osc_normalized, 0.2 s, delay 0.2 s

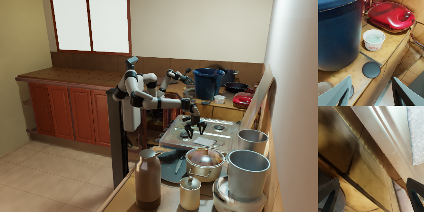R 555 -251 106, 10 -9 -99, 65 76 -1, 89. L 443 468 263, 80 44 -41, 48 -88 0, 53. Base. Camera 662 -1640 807, -23 91 -34, 97 24 0

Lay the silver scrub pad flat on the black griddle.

[0.060, 0.161, 0.004, -0.001, -0.006, 0.217, -1.00, 0.000, 0.000, 0.000, 0.000, 0.000, 0.000, -0.20, 0.000, 0.000, 0.000]
